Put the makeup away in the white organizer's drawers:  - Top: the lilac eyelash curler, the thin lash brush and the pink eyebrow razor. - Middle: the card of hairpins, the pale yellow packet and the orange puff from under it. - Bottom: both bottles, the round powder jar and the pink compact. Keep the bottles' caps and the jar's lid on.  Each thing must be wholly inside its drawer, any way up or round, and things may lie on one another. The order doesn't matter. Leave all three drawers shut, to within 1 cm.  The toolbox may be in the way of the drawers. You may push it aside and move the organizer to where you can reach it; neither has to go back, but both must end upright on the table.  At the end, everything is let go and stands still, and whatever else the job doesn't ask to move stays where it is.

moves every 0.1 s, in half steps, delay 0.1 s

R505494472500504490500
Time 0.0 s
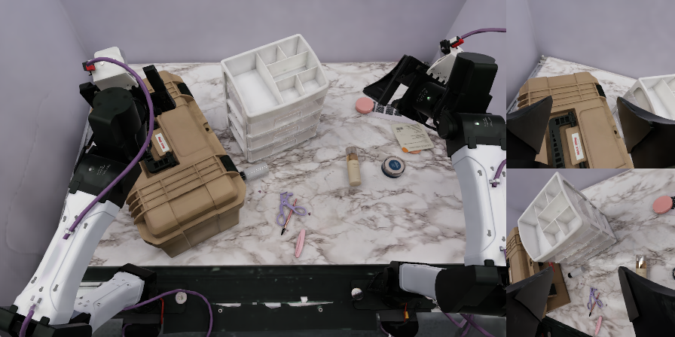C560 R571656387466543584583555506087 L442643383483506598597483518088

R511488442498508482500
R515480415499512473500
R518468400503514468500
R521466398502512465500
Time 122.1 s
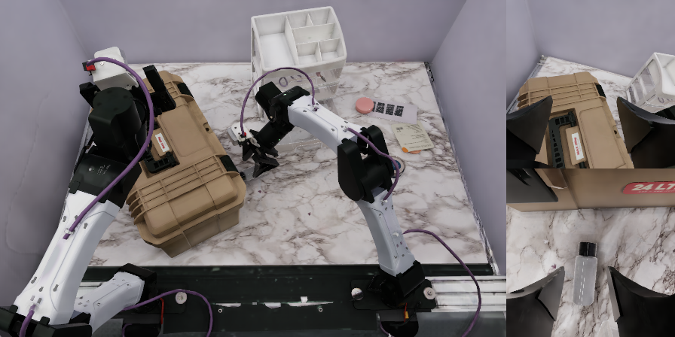C560 R496724377434565462451501587056 L442643383483506598597483518088

R501494503
R501494506
R501494506
R501494506
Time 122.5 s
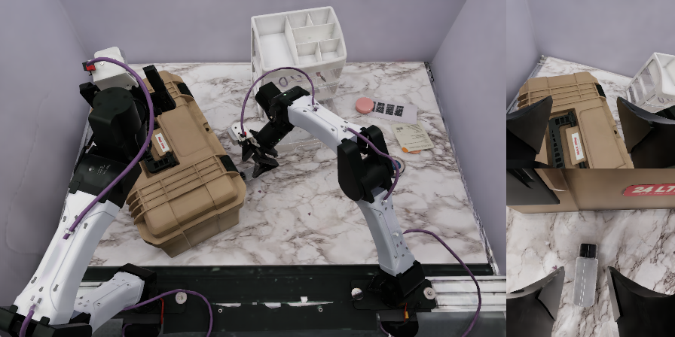C560 R496724377433564461451502587056 L442643383483506598597483518088

R501498506
R502500504
R502500504
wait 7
R510516500
R514534497501496498500
R513546495
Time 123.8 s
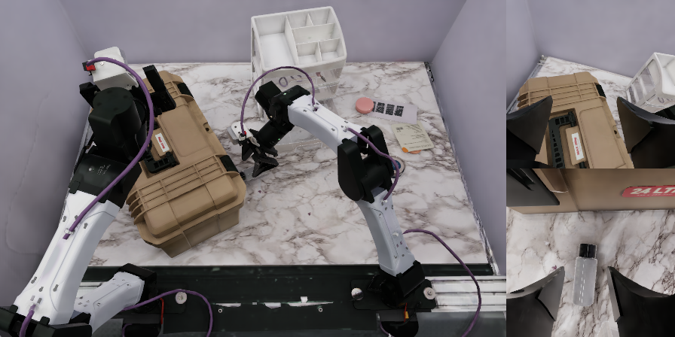C560 R496724376434564461451502587056 L442643383483506598597483518088

R509554494
R506556499
R503556499
R502548501
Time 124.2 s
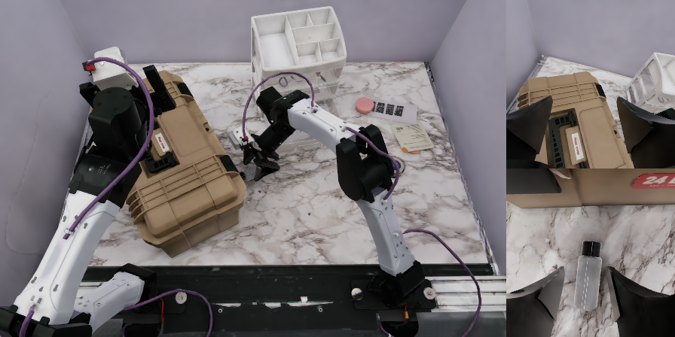C560 R497728376434564460450502587056 L442643383483506598597483518088

R503542499
R503534499
R504530498
R505528496500498500460
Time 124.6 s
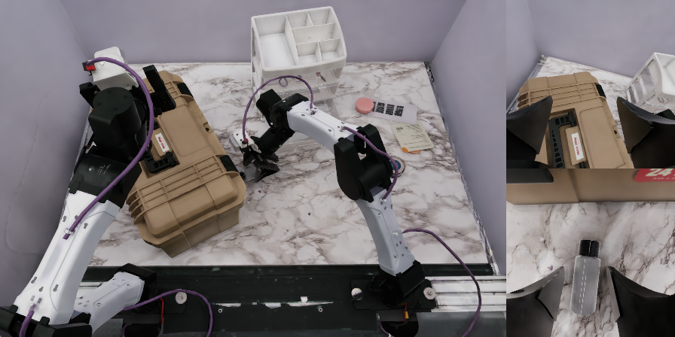C560 R497730376434564461450501586056 L442643383483506598597483518088

R505528496498498499460
R506526495498498499460
R503526495498498499466
R506526495498498499466
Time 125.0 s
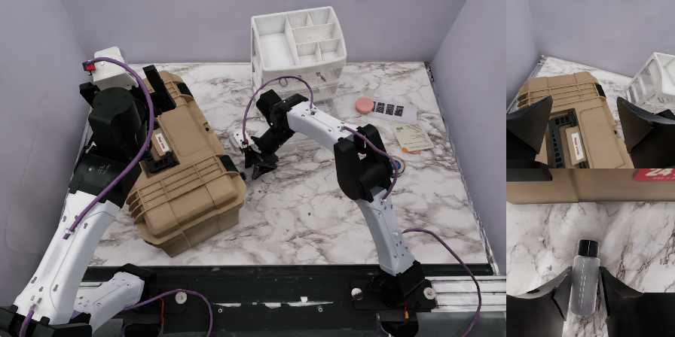C560 R497730376434564461450501586035 L442643383483506598597483518088

R505524496499498497466
R507516497
R507508497
R512484501
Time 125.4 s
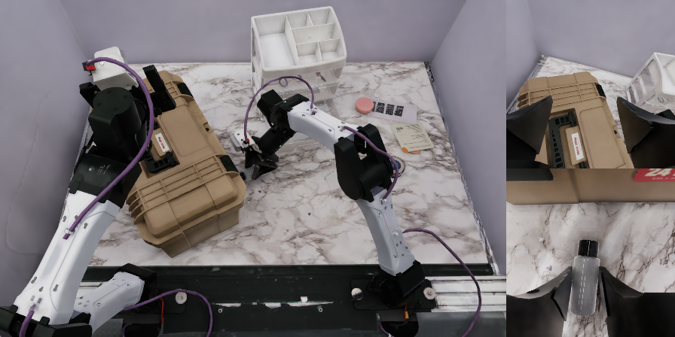C560 R497730376433563460450500586035 L442643383483506598597483518088

R515462503
R523432509
R526406515
R522420510
R517448500
